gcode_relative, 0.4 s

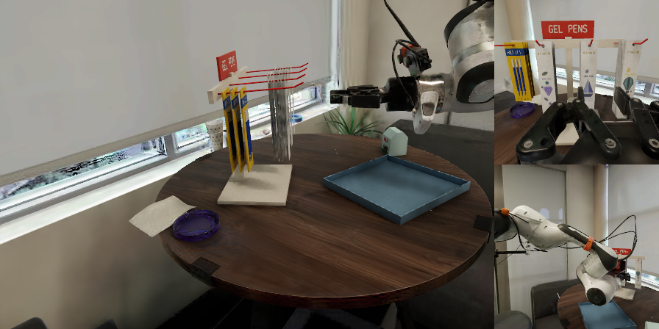R 703 -52 210, 85 53 1, 53 -85 -1, 47. Camera 302 626 386, 67 -63 -39, -71 -70 -9

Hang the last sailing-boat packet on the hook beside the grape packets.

G91 G1 X-8.7 Y-5.3 Z0.3 A0.0 B0.0 C0.0 S46.9
